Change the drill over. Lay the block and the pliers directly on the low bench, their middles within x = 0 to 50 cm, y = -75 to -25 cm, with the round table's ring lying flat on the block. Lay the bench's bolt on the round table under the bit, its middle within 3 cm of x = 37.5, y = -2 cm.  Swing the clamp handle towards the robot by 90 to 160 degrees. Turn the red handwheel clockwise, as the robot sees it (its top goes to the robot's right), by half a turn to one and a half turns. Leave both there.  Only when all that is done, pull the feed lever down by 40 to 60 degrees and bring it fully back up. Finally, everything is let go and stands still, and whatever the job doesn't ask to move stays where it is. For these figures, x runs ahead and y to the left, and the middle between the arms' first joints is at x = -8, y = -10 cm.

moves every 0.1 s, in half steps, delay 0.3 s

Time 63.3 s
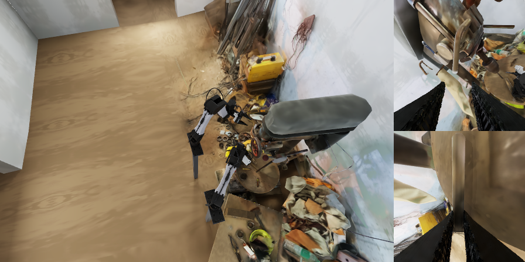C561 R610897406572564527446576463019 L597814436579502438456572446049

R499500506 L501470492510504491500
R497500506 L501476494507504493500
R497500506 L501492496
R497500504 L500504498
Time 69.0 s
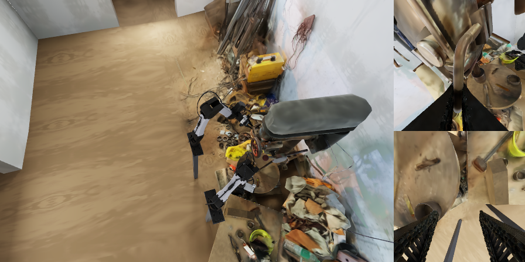C561 R591891334534594506464519409080 L602814423575525439435542437013

R461548431492482527508 L464490494479490539500
R463558419491482529500 L461488494477488543500
R466544436494486525500 L464488494480488537500
R468544446496484524507 L464484494480488535500
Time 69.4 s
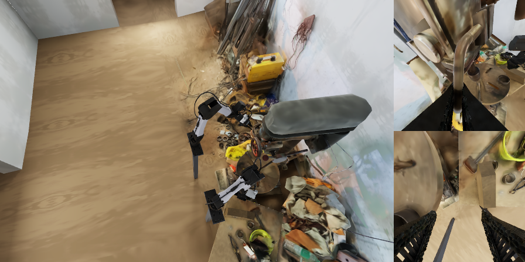C561 R591897321526596502466511407088 L600814422573532440432531433013

R468550448498482524507 L462480496480486537500
R466564438497482528500 L460478496479484541500
R458552445498488526500 L464478494480486535500
R455554454498486526500 L464472494480484535500
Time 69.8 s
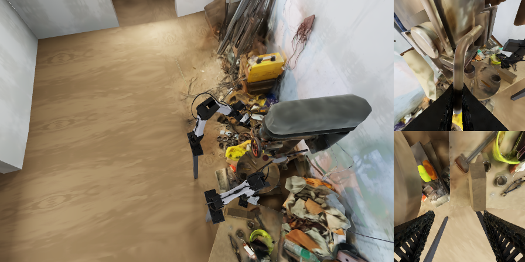C561 R593904312521598500470506405094 L597814422571539442432520430013

R456560458500484526500 L464468496482484538500
R455574452501484529500 L460464496481480541500
R450558459502488527500 L466464497482484534500
R442560468501488529500 L466458495481482529500
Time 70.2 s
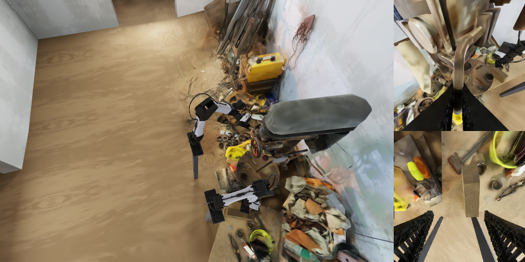C561 R595913303517599498474503403094 L595813422568547444433509426013

R440562480503488529500 L468452495479482527500
R440568484503488529500 L470446497480480525500
R432560483505490529500 L472444495478480523500
R429544488505494529500 L474446496479482517500
